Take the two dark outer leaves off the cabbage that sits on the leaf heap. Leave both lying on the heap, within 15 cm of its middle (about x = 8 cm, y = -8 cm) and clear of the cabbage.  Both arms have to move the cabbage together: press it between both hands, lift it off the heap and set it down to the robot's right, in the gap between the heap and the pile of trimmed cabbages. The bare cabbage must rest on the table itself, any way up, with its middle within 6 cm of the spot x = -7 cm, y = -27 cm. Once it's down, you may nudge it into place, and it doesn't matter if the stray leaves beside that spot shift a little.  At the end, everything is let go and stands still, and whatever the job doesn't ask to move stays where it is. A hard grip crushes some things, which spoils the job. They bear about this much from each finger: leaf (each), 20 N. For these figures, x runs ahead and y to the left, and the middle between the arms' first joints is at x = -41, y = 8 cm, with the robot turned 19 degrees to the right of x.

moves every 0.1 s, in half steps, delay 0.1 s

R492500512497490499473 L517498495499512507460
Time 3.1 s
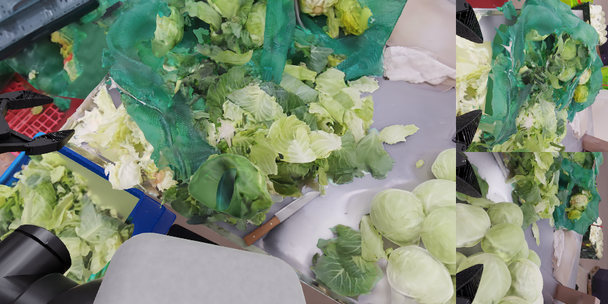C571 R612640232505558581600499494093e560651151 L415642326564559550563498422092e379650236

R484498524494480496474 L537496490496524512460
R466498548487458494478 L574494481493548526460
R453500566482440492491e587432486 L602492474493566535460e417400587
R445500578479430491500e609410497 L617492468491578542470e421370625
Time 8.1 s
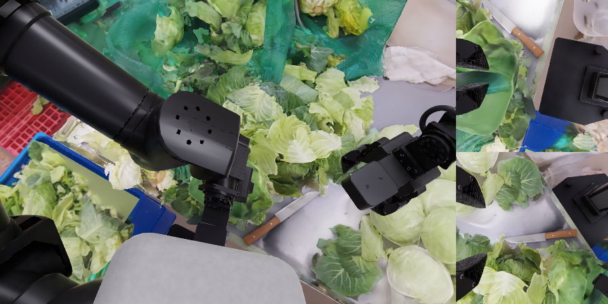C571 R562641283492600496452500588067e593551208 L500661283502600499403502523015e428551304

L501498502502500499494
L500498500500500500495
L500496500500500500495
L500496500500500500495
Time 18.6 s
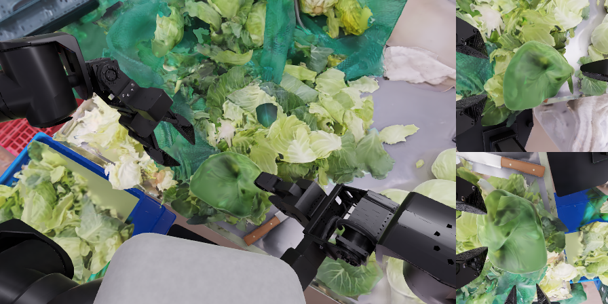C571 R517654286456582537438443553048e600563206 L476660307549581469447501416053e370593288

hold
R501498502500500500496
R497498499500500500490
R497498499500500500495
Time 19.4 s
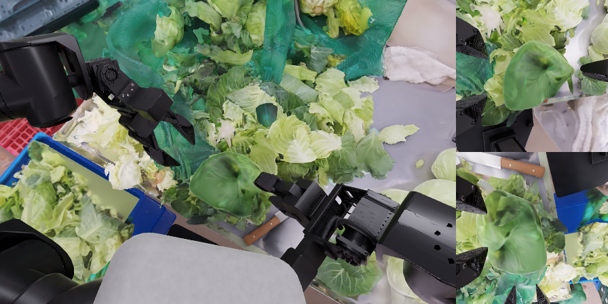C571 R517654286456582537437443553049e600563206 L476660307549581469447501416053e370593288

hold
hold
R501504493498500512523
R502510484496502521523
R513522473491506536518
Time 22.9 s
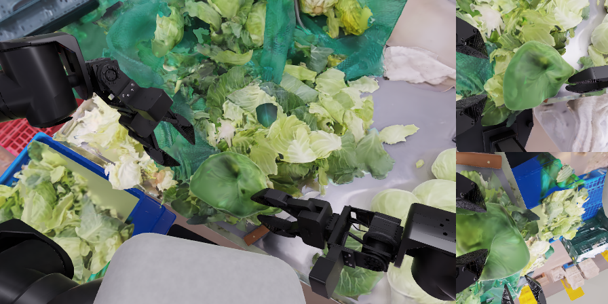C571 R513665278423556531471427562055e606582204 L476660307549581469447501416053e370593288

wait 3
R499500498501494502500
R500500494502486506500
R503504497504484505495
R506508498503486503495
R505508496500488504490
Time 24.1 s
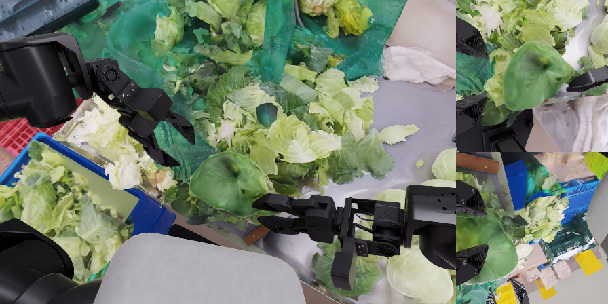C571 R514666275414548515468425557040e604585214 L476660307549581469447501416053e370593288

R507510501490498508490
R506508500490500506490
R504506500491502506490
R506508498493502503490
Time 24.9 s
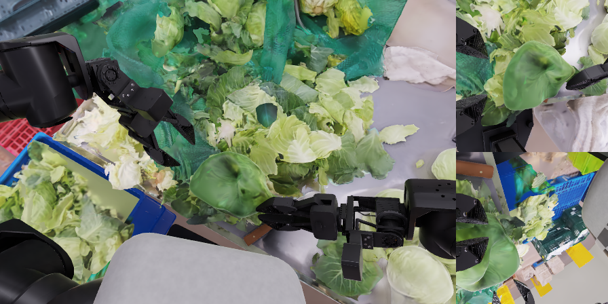C571 R516668275411544512473428564018e603588218 L476660307549581469447501416053e370593288

hold
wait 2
R499502498498498501500
R499504498
R501504502496502500495
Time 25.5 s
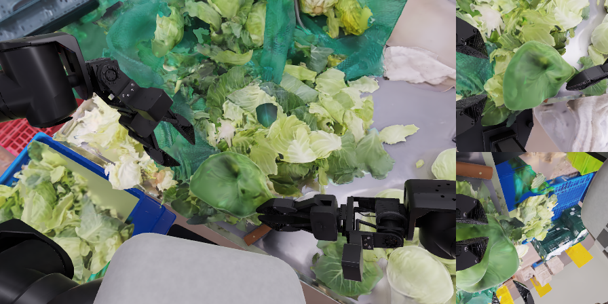C571 R516669275411544511473428564018e603588218 L476660307549581469447501416053e370593288

R501502502494504500495
R502502499493504503493
R500502500493504503500
R502504499494502502500
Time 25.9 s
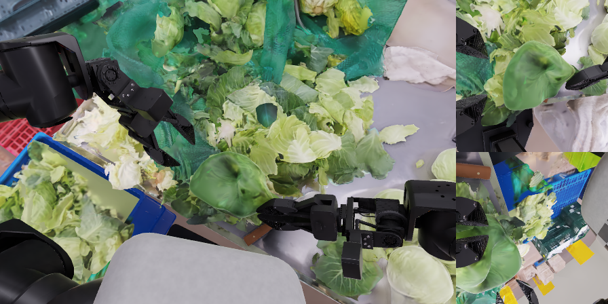C571 R516669275410543512476431568011e603588219 L476660307549581469447501416053e370593288

hold
hold
hold
hold
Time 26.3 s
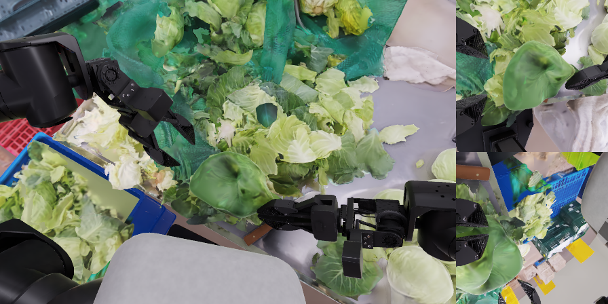C571 R516669275410542512477432569009e603589219 L476660307549581469447501416053e370593288

R499500498499502498500
hold
hold
hold
hold
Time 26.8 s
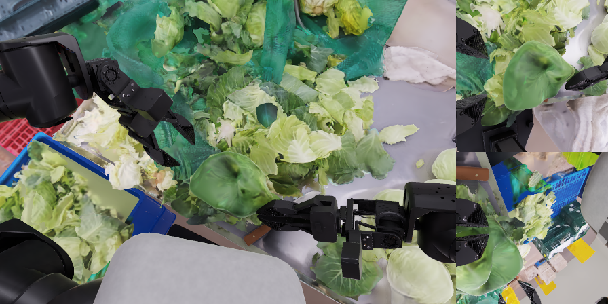C571 R516669275410543512477432570009e603588218 L476660307549581469447501416053e370593288

R500502500
R500502500
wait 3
R502502499502498499500
R504502499503496501500
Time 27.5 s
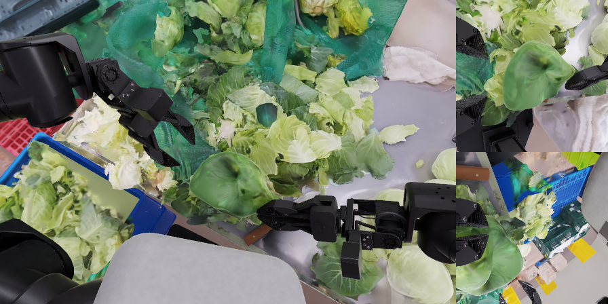C571 R516670275411543512477432570009e603589219 L476660307549581469447501416053e370593288

R509502501504492500500
R511508500504488499500
R515510500504484500500
R519512499506482500500
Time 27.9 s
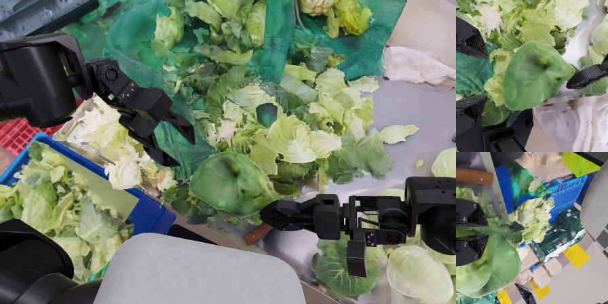C571 R518670274410543505471430565009e602591222 L476660307549581469447501416053e370593288

R522516502508480499500
R521514504509476501500
R523516508509476501500
R523518508509478501500
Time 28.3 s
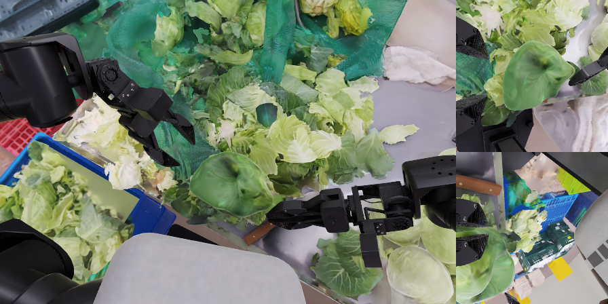C571 R523673273410543492460427555009e598597230 L476660307549581469447501416053e370593288

R523520508509478501500
R521520509512478502500
R517522510515480505500
R515524509516482507500
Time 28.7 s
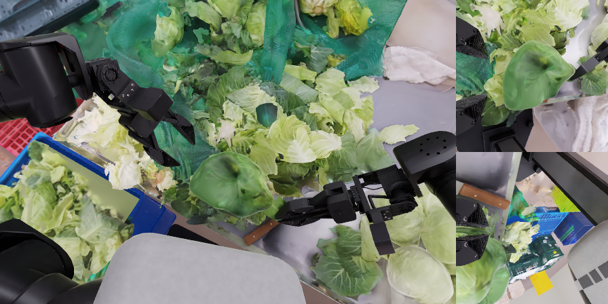C571 R529678273412544480452422541009e592605237 L476660307549581469447500416053e370593288

R509520507512484504500
R509516501510486503500
R506514498512488504513
R501516497513488506513e500488504
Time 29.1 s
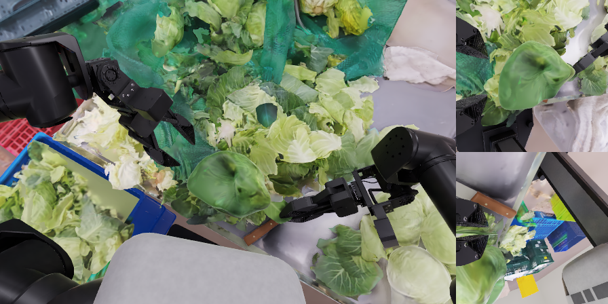C571 R531682274414544475450418529012e589607241 L476660307549581469447500416053e370593288

R499510496513492506526e503478503
R505512485511492500520
R513504484507494501521
R516498481505496502513
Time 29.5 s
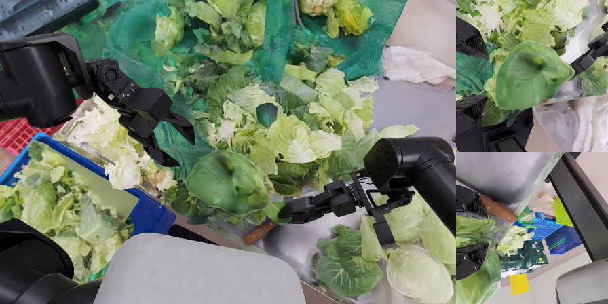C571 R531683273413543475452415520036e590605240 L476660307549581469447500416053e370593288

R519492484507494495512
R521488487510492487507e513452490
R526478490518484475526e516424487
R541474484524476462523
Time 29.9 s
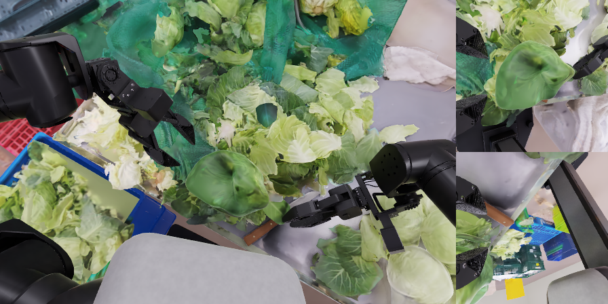C571 R536682269420553472443418509055e594597236 L476660307549581469447500416053e370593288

R536468503534470456517
R526468517539466452506
R521466526539466452500e485402495
R522468528538466450500e477402496
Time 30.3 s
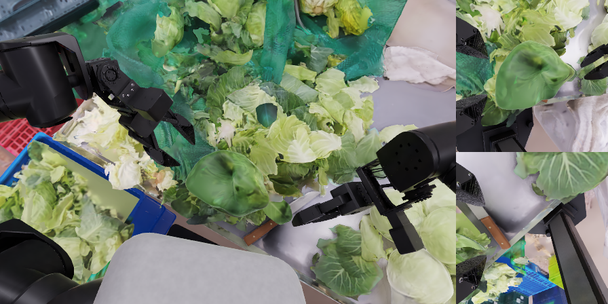C571 R542678271446580474422440479072e595583233 L476660307549581469447500416053e370593288

R528474521537464446500
R524474523536464451500
R518478519531470459500
R515482516525476466500
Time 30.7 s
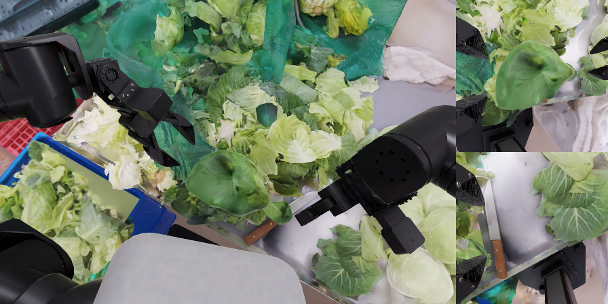C571 R548672277487599493417485446072e590566232 L476660307549581469447500416053e370593288

R512488508516484476500
R506492504511490485500
R504496500505496491500
hold
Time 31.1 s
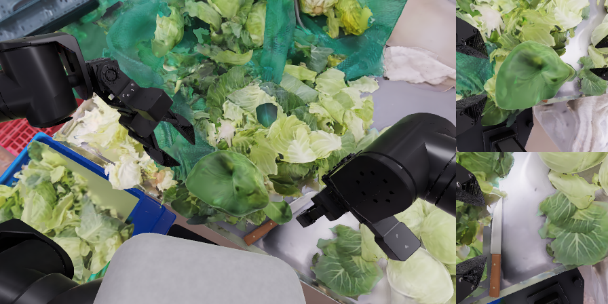C571 R549671278499600501421500439072e588561232 L476660307549581469447500416053e370593288

hold
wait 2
R489502500
R475504497503500501500
R450508494505500502500
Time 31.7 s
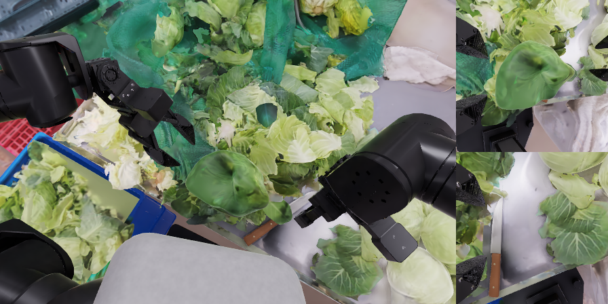C571 R548671278500600502421501439072e587560233 L476660307549581469447500416053e370593288

R435512487505500502500
R438510486503500503500
R448510489503500501500
R465508493
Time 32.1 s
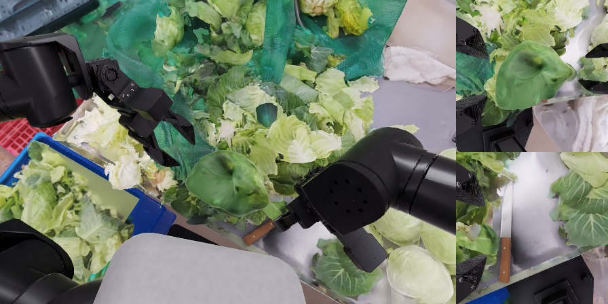C571 R534673277498600506420502440072e584559236 L476660307549581469447500416053e370593288

R477506492501500502500
R488502498
R495502498
hold
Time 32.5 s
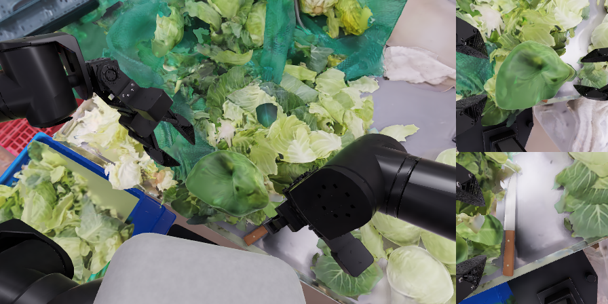C571 R532673276498600506420502440072e582559237 L476660307549581469447500416053e370593288

hold
R498510501501500497500
R499520503503500497500
R499534498504498494500
R502546499507500491500
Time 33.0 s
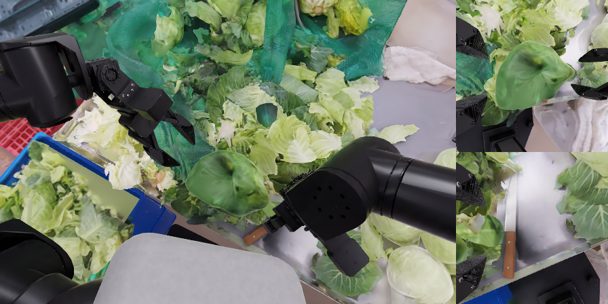C571 R532676277500600509420505440072e582560239 L476660307549581469447500416053e370593288

R501544497505500491500
R500536496501498493500
R499524498
R499516498501500497500
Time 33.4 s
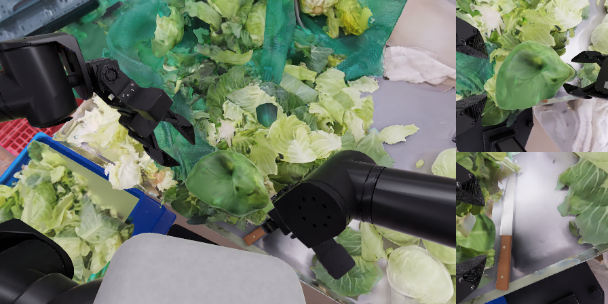C571 R532684277505599512421512440072e580563243 L476660307549581469447500416053e370593288

R500508500502500499495
R499504496500500500495
R501502497500500500490
R501502497500500500490
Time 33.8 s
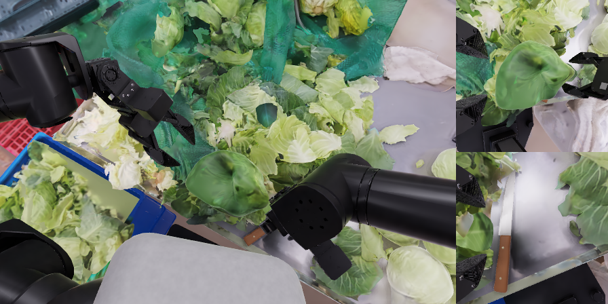C571 R532684278506599514421513440068e580564243 L476660307549581469447500416053e370593288

R499502498498500501490
R500502500498500501490
R500500500500500500491
R500500500500500500494
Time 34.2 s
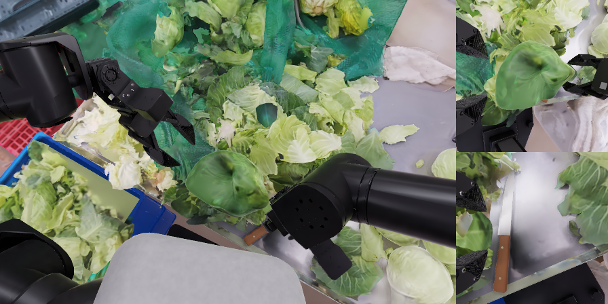C571 R532685277506599513421513440056e580564243 L476660307549581469447500416053e370593288

hold
hold
hold
R500500500500500500506
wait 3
R503500497
R505498496
R511498491
R517498484
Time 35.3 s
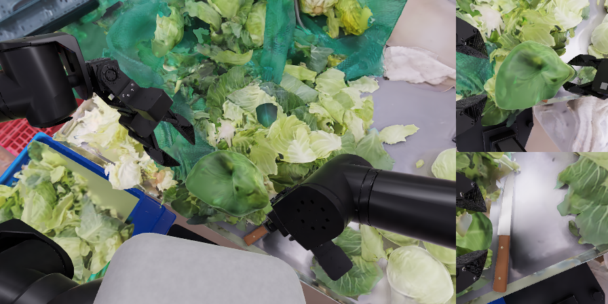C571 R532684277505599514421512440055e581564242 L476660307549581469447500416053e370593288

R526496479
R530494477
R536490481
R542486481
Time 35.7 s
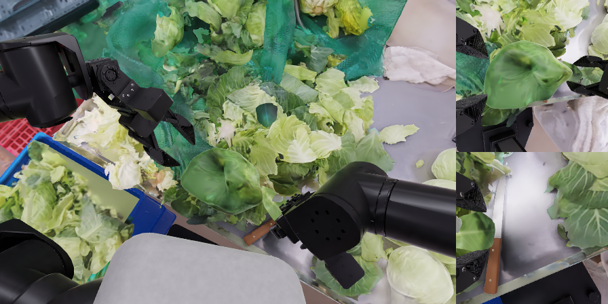C571 R537684273505599513421512440055e585564238 L476660307549581469447500416053e370593288

R550478484
R551472488
R549456500
R544442508
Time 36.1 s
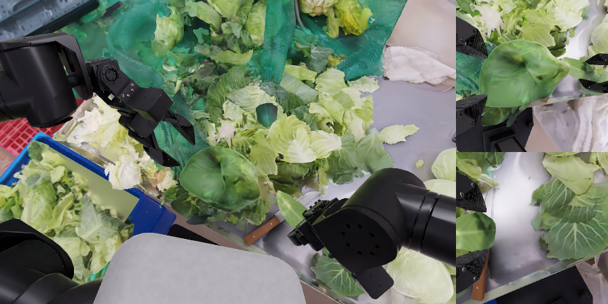C571 R548678269505599512421511440055e591561227 L476660307549581469447500416053e370593288

R539432521
R536428524
R525444520
R516462517
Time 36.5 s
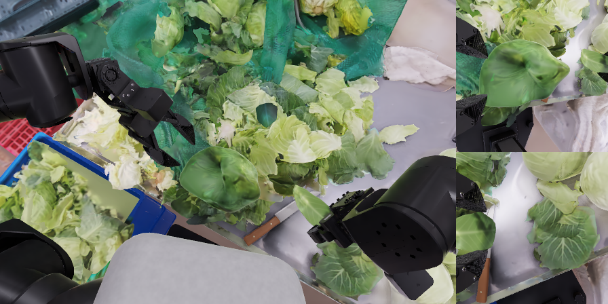C571 R555666272506599512421512440055e592557220 L476660307549581469447500416053e370593288

R508482510
R503492507
R500496504
R499496503
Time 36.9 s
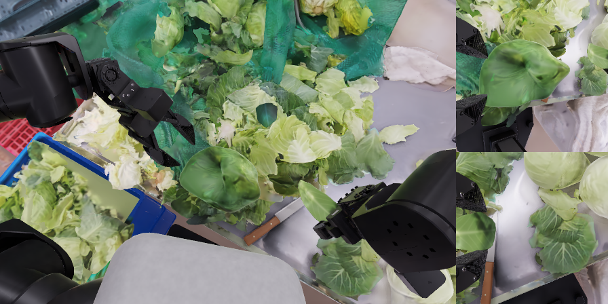C571 R556664273506599513421512440055e592555218 L476660307549581469447500416053e370593288

R499496503
R499496503
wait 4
R499496513498506501500
R497492525497512503500
R496482553495526509500
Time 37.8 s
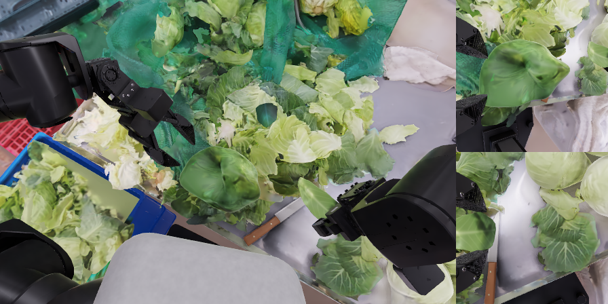C571 R555662275505599512419512442055e591554220 L476660307549581469447500416053e370593288

R490476571492538512500
R490476599496552510500
R491482611498560512500
R497496620507564506500
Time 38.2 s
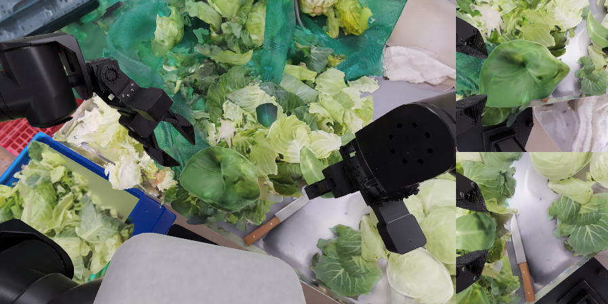C571 R551657294498600507403500475055e580551232 L476660307549581469447500416053e370593288

R497510620513566499500
R496522603510558498500
R497528594508552499500e483542548
R498546570506534500500e502560542
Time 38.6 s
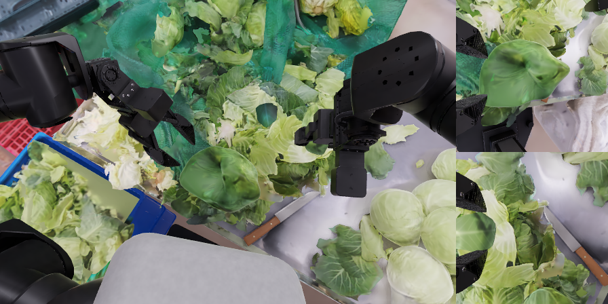C571 R550659318505599516402501519055e571554243 L476660307549581469447500416053e370593288

R489560548503514503500
R492558529
R496548523
R499534513e513548516
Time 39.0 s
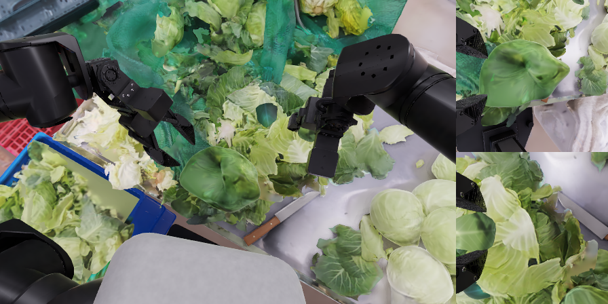C571 R549668325504598518403500525055e571562249 L476660307549581469447500416053e370593288

R499524509e520544507
R495514504499502503516
R496506500498502501516
R500502500500502500512
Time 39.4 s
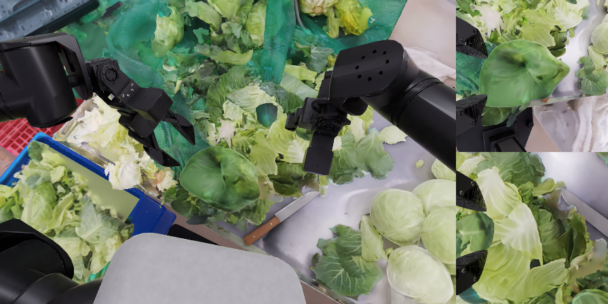C571 R548672326505598517403500525066e573568251 L476660307549581469447500416053e370593288

R500502500500500500505
hold
hold
hold
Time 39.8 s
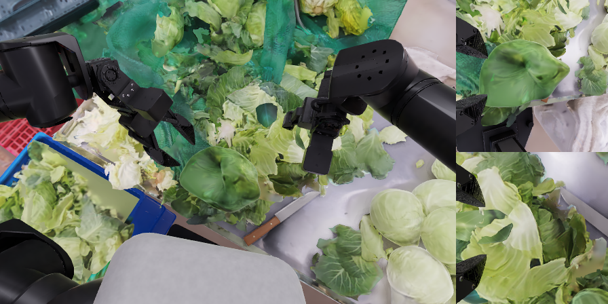C571 R548672327505598517403500525070e573568251 L476660307549581469447500416053e370593288

R501482497
R500462496
R490434480495522504495
R480418461489544509495e523470467
